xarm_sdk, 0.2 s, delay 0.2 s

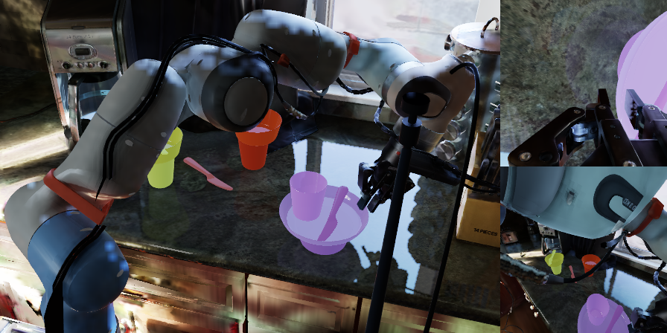R 475 -398 73, -22 38 -90, -45 78 44, 23. Camera -547 -463 889, 77 25 -59, 30 -95 0
arm.set_servo_cartesian([474.7, -398.5, 73.1, 154.1, -0.2, -150.1])
arm.set_gripper_position(219)

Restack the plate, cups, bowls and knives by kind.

arm.set_servo_cartesian([469.7, -390.6, 70.4, 155.1, 0.2, -150.3])
arm.set_gripper_position(218)
